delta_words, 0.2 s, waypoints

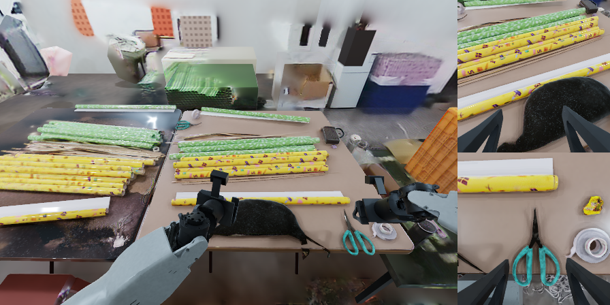R 435 580 373, 0 91 41, 100 0 -1, 63. L -17 505 386, 28 51 81, 94 0 -33, 66. Base. Camera 694, 0 65 76, 100 1 0

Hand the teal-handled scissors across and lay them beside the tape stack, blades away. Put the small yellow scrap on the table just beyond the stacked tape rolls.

R right 4 up 9 near 10 tipaway 2 open 2 L left 4 up 3 away 3 tipaway 0 open 1 B500500500
